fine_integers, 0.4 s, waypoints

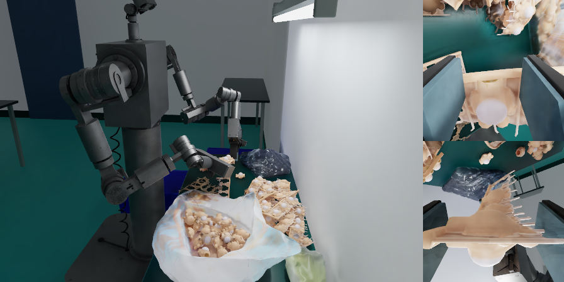R 333 -57 197, 23 88 -41, -89 36 28, 56. L 382 57 178, 0 -59 -81, -9 -80 59, 36. Camera 418 -1214 715, -10 93 -34, 99 10 0
33290,-5687,19652,-10272,18838,10140,5601,38199,5731,17797,25098,-1146,442,3557

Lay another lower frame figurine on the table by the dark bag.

33337,-5523,20054,-10287,18745,10162,1504,38199,5731,17797,24964,-1169,383,0
